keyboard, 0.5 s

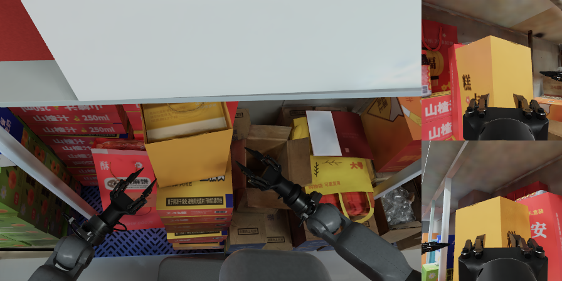R 114 967 414, -80 -27 53, 56 0 83, 52. L -165 1004 365, 64 -11 76, 77 6 -64, 52. Camera 1077, 2 90 43, 100 -2 0

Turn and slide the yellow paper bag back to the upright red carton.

R> x1 L> a30 f102 w53 k8 e19 j20 x1
